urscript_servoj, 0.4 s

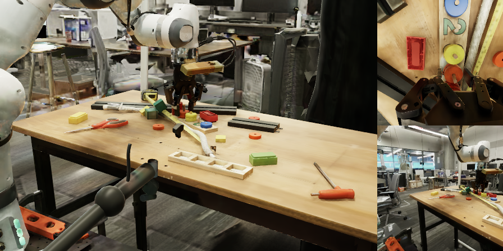R joints -4 38 7 -86 -4 123 -66, 713 13 30, 0 0 -100, -93 36 0, 45. Camera -446 -809 437, 78 54 -30, 57 -82 0
servoj([-0.0757, 0.6629, 0.1152, -1.4949, -0.0644, 2.1495, -1.1592])
rq_move(113)

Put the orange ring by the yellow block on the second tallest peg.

servoj([-0.0785, 0.6422, 0.1177, -1.4978, -0.0611, 2.1299, -1.1642])
rq_move(115)
